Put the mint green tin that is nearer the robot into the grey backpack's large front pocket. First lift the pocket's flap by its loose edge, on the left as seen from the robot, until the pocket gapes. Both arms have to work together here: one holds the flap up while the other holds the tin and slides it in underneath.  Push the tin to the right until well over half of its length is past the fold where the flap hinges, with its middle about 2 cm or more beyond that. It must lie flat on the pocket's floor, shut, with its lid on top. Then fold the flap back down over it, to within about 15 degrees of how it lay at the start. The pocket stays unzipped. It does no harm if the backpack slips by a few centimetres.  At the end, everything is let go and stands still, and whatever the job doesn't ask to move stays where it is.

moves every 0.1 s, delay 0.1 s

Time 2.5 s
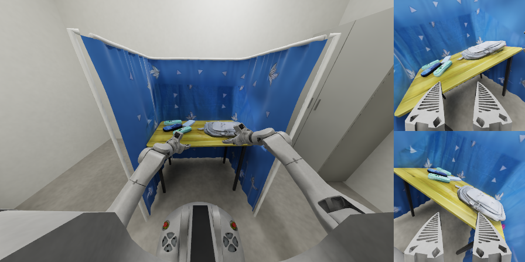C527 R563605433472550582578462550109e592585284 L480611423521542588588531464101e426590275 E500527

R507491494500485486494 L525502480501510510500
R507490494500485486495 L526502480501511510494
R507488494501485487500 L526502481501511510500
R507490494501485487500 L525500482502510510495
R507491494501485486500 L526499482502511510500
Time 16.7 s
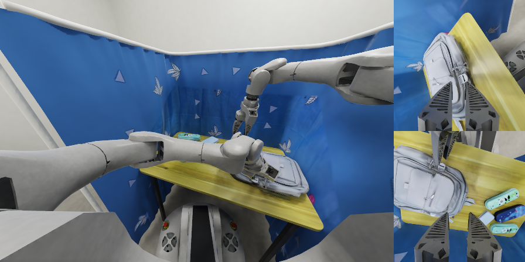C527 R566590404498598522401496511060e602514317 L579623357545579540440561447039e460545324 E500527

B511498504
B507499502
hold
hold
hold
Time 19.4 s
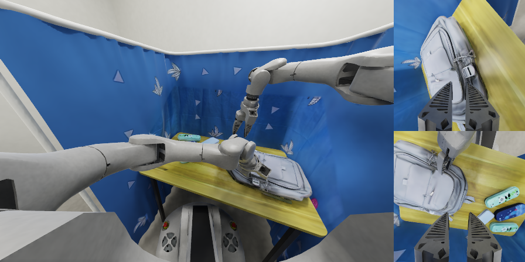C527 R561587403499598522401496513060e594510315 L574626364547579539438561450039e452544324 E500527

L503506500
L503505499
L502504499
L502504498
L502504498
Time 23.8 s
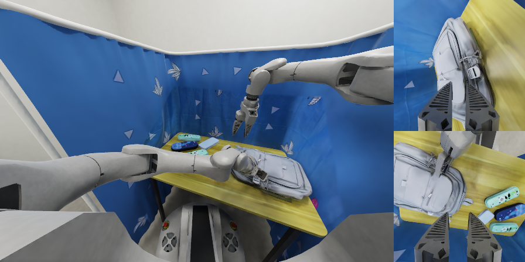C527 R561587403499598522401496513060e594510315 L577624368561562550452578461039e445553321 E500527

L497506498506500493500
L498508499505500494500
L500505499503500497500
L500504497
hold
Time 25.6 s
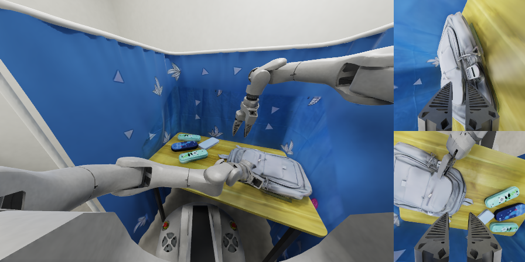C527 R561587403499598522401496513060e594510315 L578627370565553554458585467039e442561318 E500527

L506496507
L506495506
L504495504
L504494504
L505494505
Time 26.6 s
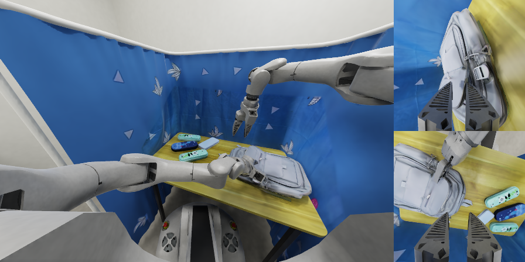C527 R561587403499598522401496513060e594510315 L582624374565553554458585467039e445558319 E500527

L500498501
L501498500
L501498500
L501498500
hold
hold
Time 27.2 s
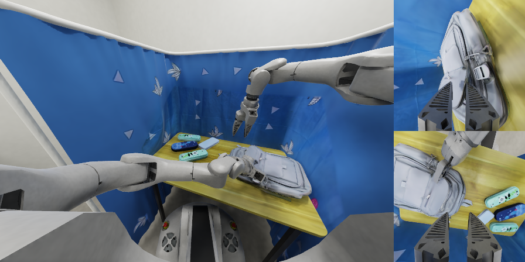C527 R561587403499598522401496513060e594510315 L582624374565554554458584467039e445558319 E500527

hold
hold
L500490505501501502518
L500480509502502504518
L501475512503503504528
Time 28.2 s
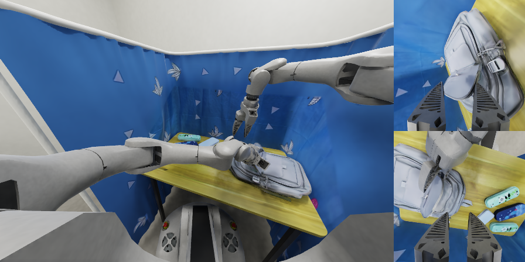C527 R561587403499598522401496513060e594510315 L585610379562557554448581473097e450545324 E500527

L518480497505500505516
L519482494506500506508
L520486491506500507505
L521487489506500507500
L522490488506500507500
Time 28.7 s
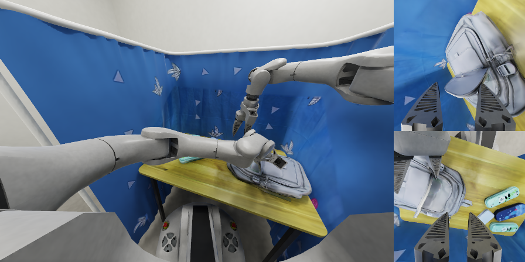C527 R561587403499598522401496513060e594510315 L595603374555560558438576479118e466536323 E500527

L522493487506500506500
L507487485504499503500
L492481483
L485479483
L482481485
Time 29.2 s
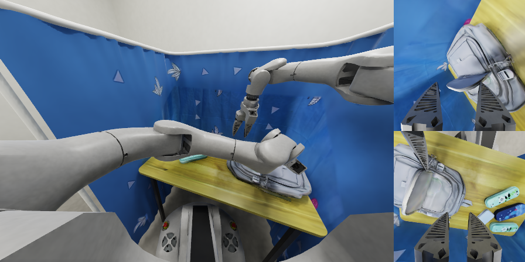C527 R561587403499598522401496513060e594510315 L597596365551560561434573482118e474530320 E500527

L489488493
L495495501
L497499503
L498500503
L498500503
L498500503
L498501502
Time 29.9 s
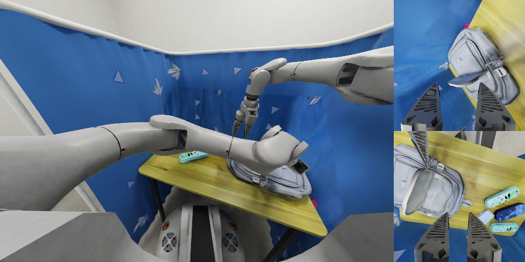C527 R561587403499598522401496513060e594510315 L594593363551560562435574483118e472527321 E500527

L498501501
hold
hold
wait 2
L487503505502505503500
L473506510503509505500
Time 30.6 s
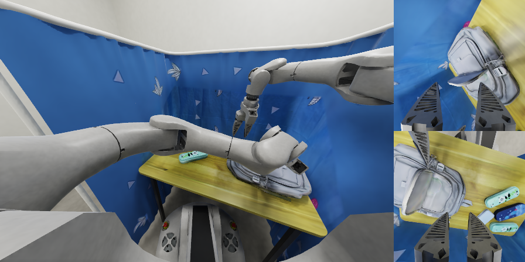C527 R561587403499598522401496513060e594510315 L593593364551560562434573484118e470527322 E500527

L466506515504510506500
L476505511503506504500
L476505510502507504500
L471506510503510505500
L464508514504510506500
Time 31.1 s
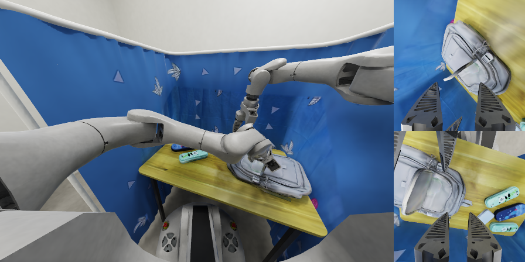C527 R561587403499598522401496513060e594510315 L579596370556560556426568501118e451524328 E500527

L476506510502506504500
L476505510502506504500
L471506509503509505500
L465507513504510506500
L476504509503507504500
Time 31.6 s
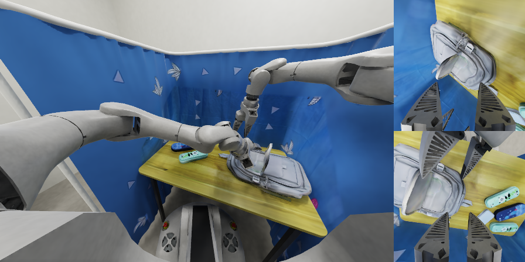C527 R561587403499598522401496513060e594510315 L564600375559562552422561516118e434519328 E500527

L476504510503507504495
L472505510503509505495
L466505514504510506500
L476501512503507504500
L476502512503506504500
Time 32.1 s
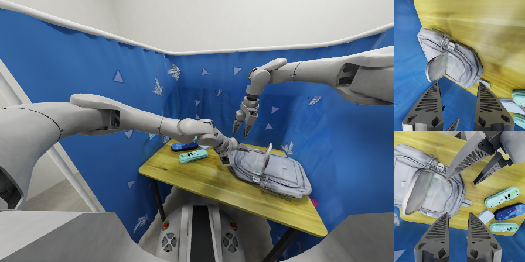C527 R561587403499598522401496513060e594510315 L551603380561564546421553530114e422513326 E500527

L471504512504509505500
L465505515505510506500
L476502512503506504500
L476502510503506504500
L471505511504509505500
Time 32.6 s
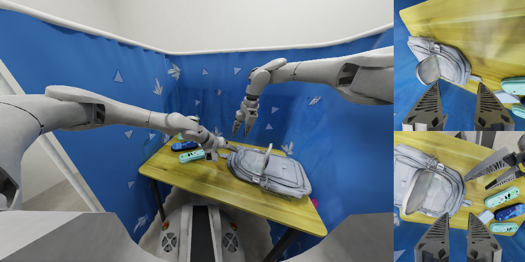C527 R561587403499598522401496513060e594510315 L539606385562566542422545544114e414509323 E500527

L465506514504510506500
L476502511502506504500
L476502511502506504500
L471505511504509505500
L465506514504510506500e490497494
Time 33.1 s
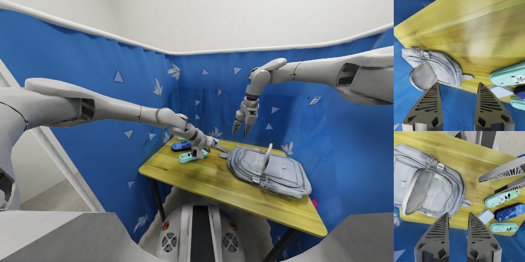C527 R561587402499598522401496513060e594510315 L525609390562569536427535558114e410505320 E500527

L476503509502506504500
L476505508502506504495
L471507509503509505495
L464506514503509506500
L477502509502506504500
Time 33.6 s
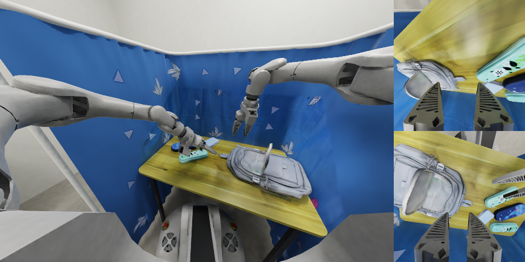C527 R561587402499598522401496513060e594510315 L512612395562572531434526570109e407504319 E500527

L477503509503506503500
L471505510503509505500
L465506514503509506500
L477502510503506504500
L478503510503506503500
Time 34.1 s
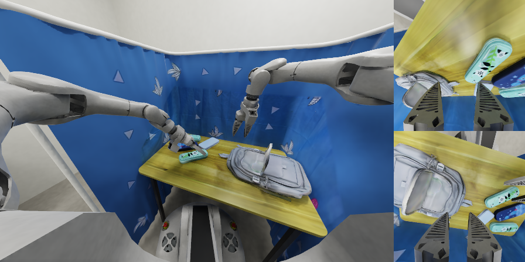C527 R561587402499598522401496513060e594510315 L497616401559576527443516580109e408503319 E500527

L473503512503509504500
L467504515504509505500
L480501511503506503500
L481502510503506503495
L475505511504509505495
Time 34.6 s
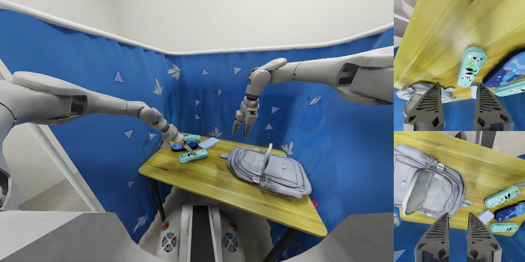C527 R561587402499598522401496513060e594510315 L484618406557579523454508589107e409504320 E500527

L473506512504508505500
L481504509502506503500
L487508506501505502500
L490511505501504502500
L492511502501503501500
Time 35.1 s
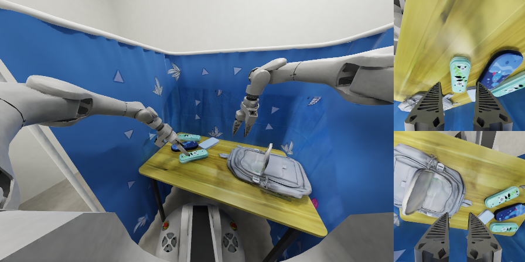C527 R561587402499598522401496513060e594510315 L473622410555581520464501593104e412506321 E500527

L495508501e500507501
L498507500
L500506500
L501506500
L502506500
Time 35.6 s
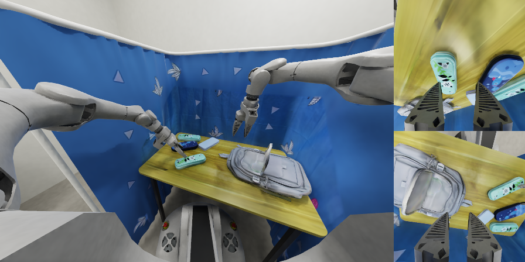C527 R561587402499598522401496513060e594510315 L471627411555582519465501594104e412510322 E500527

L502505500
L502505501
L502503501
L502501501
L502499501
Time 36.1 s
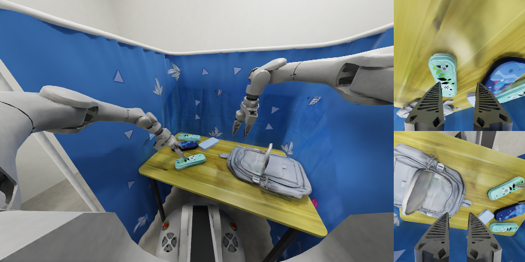C527 R561587402499598522401496513060e594510315 L472629410555582519465501594104e413511323 E500527

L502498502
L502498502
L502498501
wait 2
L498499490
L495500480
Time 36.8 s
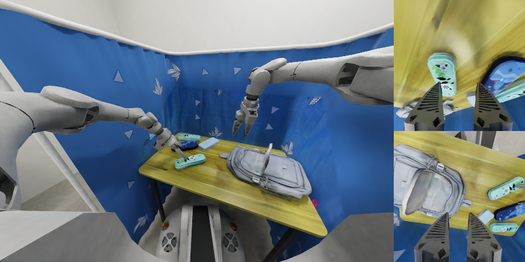C527 R561587403499598522401496513060e594510315 L473629409555581519466501594104e412511322 E500527

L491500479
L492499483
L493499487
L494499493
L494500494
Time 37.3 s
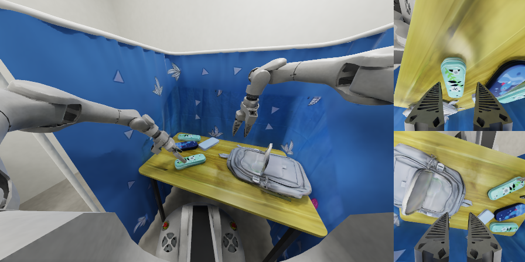C527 R561587403499598522401496513060e594510315 L471629401555581519466501594104e404508318 E500527

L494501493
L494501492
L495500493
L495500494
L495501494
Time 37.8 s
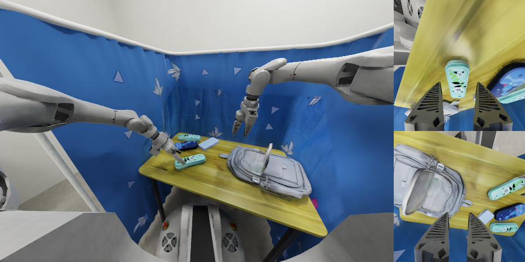C527 R561587403499598522401496513060e594510315 L470629398555581519466501594104e402507316 E500527

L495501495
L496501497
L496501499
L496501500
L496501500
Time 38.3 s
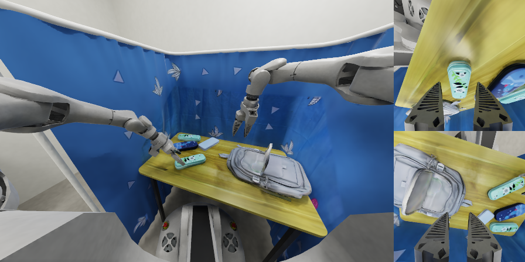C527 R561587403499598522401496513060e594510315 L469629396555581519466501594104e400506315 E500527

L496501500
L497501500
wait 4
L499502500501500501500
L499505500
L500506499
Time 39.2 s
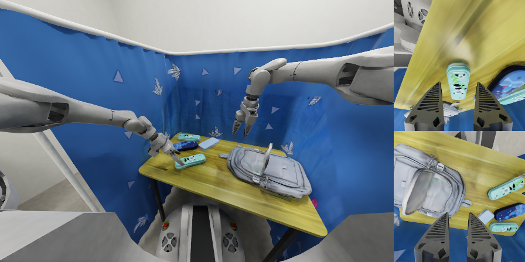C527 R561587403499598522401496513060e594510315 L468630397554582520465499594104e400506315 E500527

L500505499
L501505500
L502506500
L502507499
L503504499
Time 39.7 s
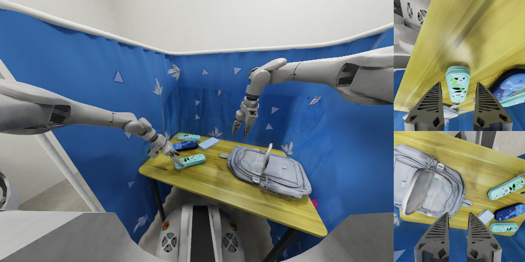C527 R561587403499598522401496513060e594510315 L467633397554582520465500594104e400508315 E500527

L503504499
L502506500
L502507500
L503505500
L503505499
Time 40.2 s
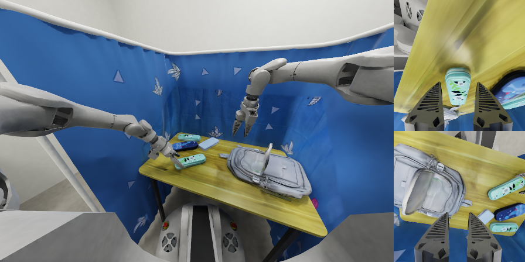C527 R561587403499598522401496513060e594510315 L467635396554582520465500594104e401509316 E500527

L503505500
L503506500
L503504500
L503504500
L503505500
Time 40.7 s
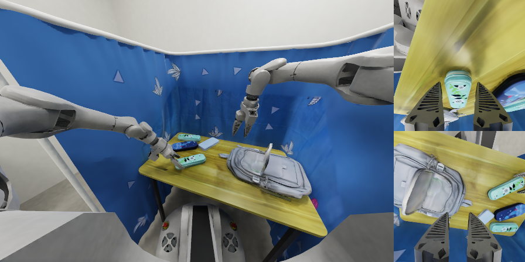C527 R561587403499598522401496513060e594510315 L467638396554582520465500594104e402511317 E500527

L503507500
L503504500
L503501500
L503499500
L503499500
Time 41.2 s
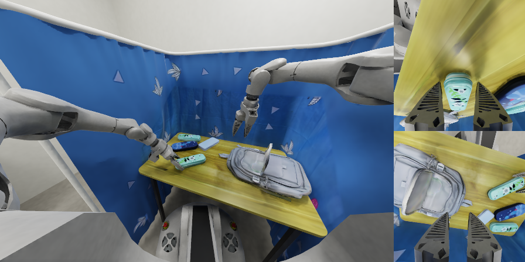C527 R561587403499598522401496513060e594510315 L467640396554582520465500594104e402512317 E500527

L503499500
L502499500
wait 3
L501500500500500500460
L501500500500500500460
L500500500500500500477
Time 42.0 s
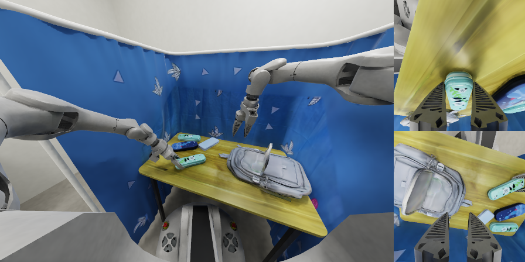C527 R561587403499598522401496513060e594510315 L468640396554582520466500594083e402512317 E500527

L500500500500500500477
L500500500500500500477
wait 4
L499492500
L499485500
L499476500
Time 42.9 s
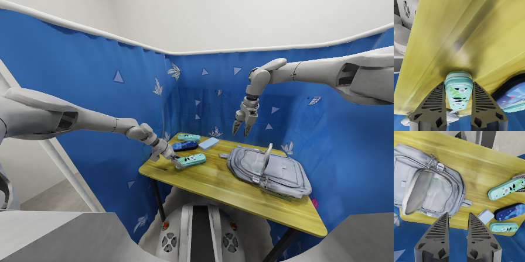C527 R561587403499598522401496513060e594510315 L468637396554582520466499594083e402510316 E500527

L499470500
L498467500
L498467501
L499480501
L499492500
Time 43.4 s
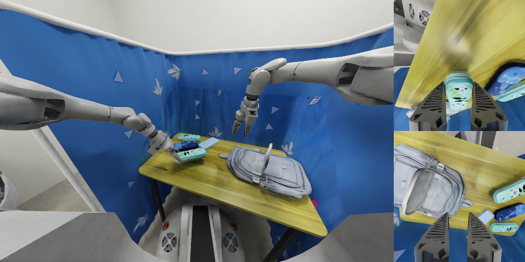C527 R561587403499598522401496513060e594510315 L468625397554582520466499594083e399504314 E500527

L500498498
hold
hold
hold
hold
hold
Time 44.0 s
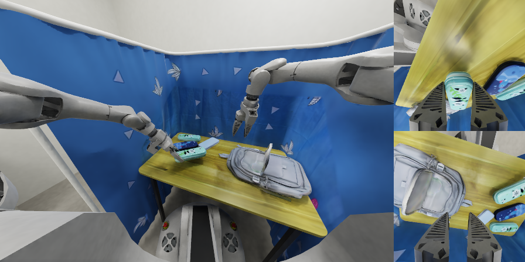C527 R561587403499598522401496513060e595510315 L468624396554582520466499594083e399503313 E500527

hold
B505500495
B508499489
B511498484
B513497482
B514497481
B514497481
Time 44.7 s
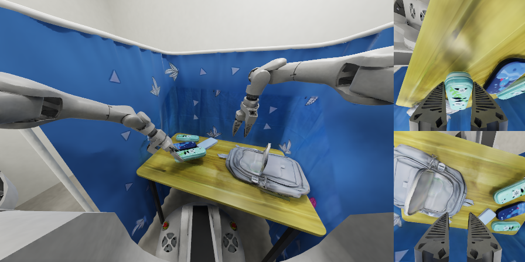C528 R572586406499598522401496514060e604510318 L478624401554582519467500594083e408503318 E500527

B514497481
B514497481
B514497480
B514497480
B514497480
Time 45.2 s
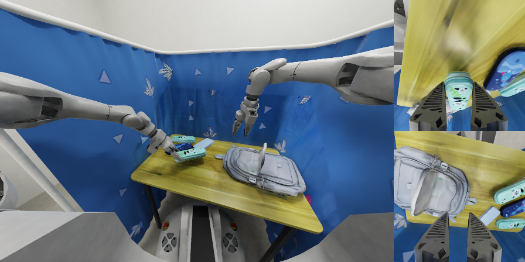C527 R569588402499598522401496513060e602512315 L475625396554582520466500594083e406504313 E500527

B514497480
B514497481
B514497481
B515497481
B515497481
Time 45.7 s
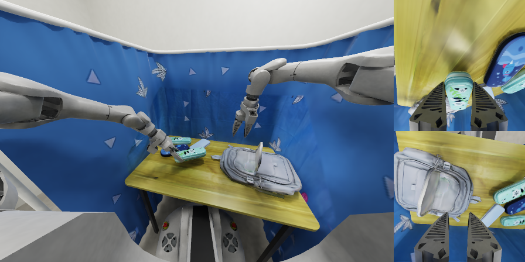C527 R571587402498598522401496512060e605510316 L477624396554582520465500594083e409503312 E500527

B515497481
B514497480
B514497480
B514497480
B514497481
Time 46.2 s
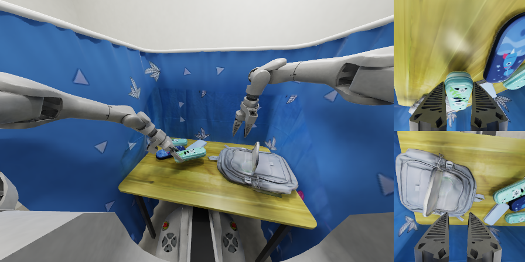C527 R569592404499598522401496513060e602515317 L476629397554582520466500594083e407508314 E500527

B514496481
B514496481
B514496480
B514496480
B514495480
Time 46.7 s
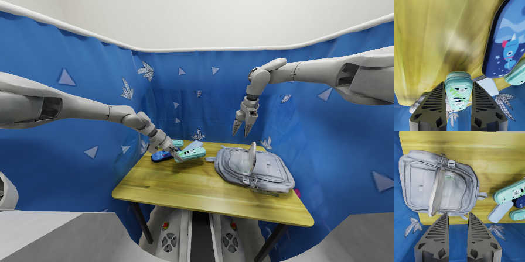C527 R569588402499598522401496513060e602512315 L476626396554582520466500594083e407505313 E500527

B514495481
B514495481
B514495481
B514495480
B514495480
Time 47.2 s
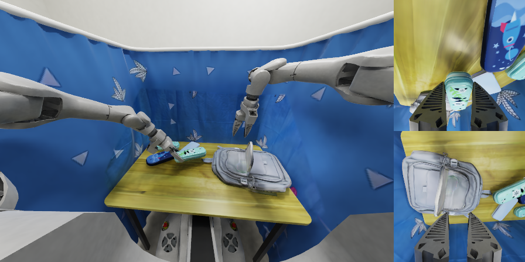C527 R569587405498598522401496513060e602511318 L475624398554582520465500594083e407503315 E500527

B514494480
B510495486
B507496492
hold
hold
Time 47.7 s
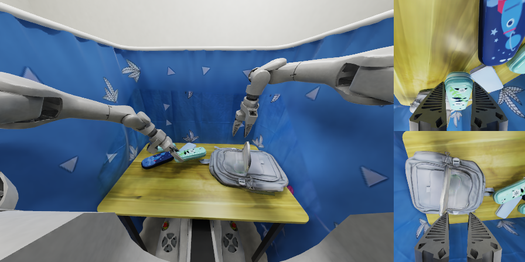C527 R566587402498598522401496512060e601511315 L473624395554582521465500594083e405503310 E500527

hold
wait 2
R514506496498503501500
R527512492496507501500
R524512492496506501500
R523513492497506501500e506495495
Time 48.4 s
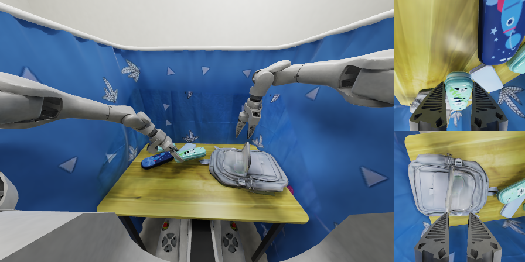C527 R572589400499598519402495517060e602512314 L473624394554582521465500594083e405503310 E500527

R527516490496507501500e506495495
R519504497498505501500
R511511499498503501495
R509522498498503501495
R506529499498502500493e499507501
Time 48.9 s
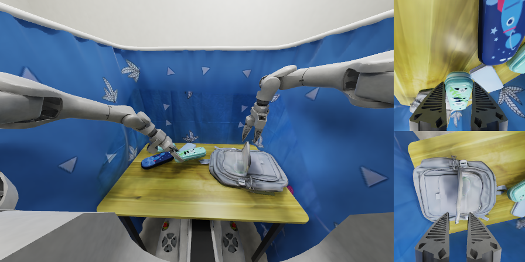C527 R582597398498599514404495526055e604512313 L473624394554582521465500594083e405503310 E500527

R504530501e498507502
R500515503501500500473
R501506500500500500475
R502501499500500500492
hold
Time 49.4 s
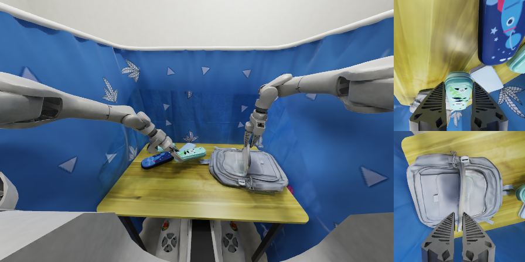C527 R583605398499599513404495527024e604515313 L473624394554582521465500594083e405503310 E500527

hold
hold
hold
R500500501500500500476
R500500501500500500476
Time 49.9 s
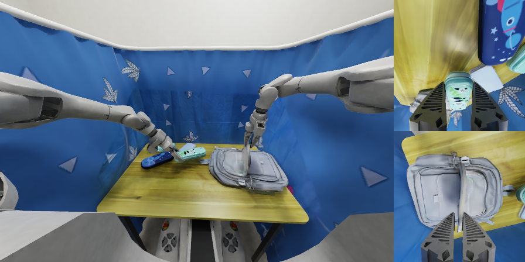C527 R583605398498599513404495527008e604515313 L473624394554582521465500594083e405503310 E500527

R500500499500500500492
R501500498500500499493
R501500499500500499494
R503500499499500499494
R504500499
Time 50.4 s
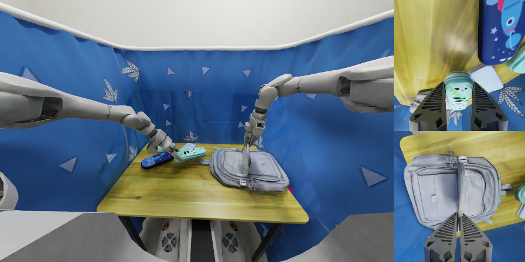C527 R582605398498599513404494527006e604514313 L473624394554582521465500594083e405503310 E500527

R503501499
R503493499
R503485499
R503481499
R503480500
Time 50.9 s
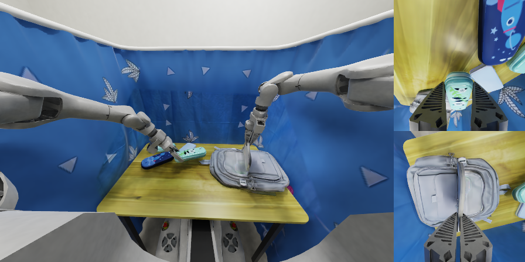C527 R582601398498599513404495527006e603513314 L473624394554582521465500594083e405503310 E500527

R503481500
R503483500
R503485500e499486498
R503486500e498485498
R502488502
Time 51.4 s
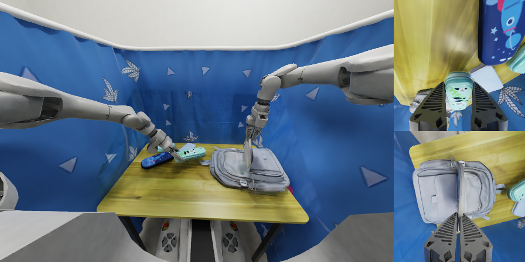C527 R582593397498599512404495527006e602509314 L473624394554582521465500594083e405503310 E500527

R503494502
R503499500
R503499500
R503499500
R503500500
R503500500
R503499500
R503499500 L514500497500502500490
R503500500 L529500494500504500490
